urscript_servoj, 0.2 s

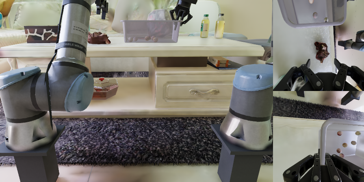R joints -71 -102 -79 -85 103 -162, 590 -221 82, 0 24 -97, -2 97 24, 12. L joints -94 -125 -32 -129 96 94, 620 204 144, -26 12 -96, -95 14 28, 88. Camera -559 3 121, 94 0 -34, 0 -100 -1
servoj([-1.2344, -1.7811, -1.3739, -1.4795, 1.8007, -2.8212]) # right
rq_move(221) # right
servoj([-1.6388, -2.1807, -0.5514, -2.2505, 1.6798, 1.6445]) # left
rq_move(0) # left

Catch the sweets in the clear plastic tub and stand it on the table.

servoj([-1.2337, -1.7788, -1.3858, -1.4664, 1.7992, -2.8213]) # right
rq_move(255) # right
rq_move(1) # left
